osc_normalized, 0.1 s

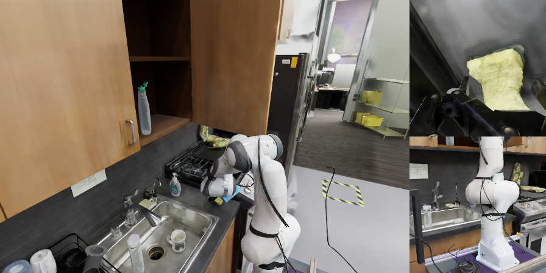R 401 -360 21, 28 -25 -93, 32 93 -15, 83. Camera -61 615 877, 46 -81 -36, -87 -49 0

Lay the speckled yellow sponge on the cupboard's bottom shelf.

[0.000, 0.001, 0.004, 0.000, 0.000, 0.000, -0.86]
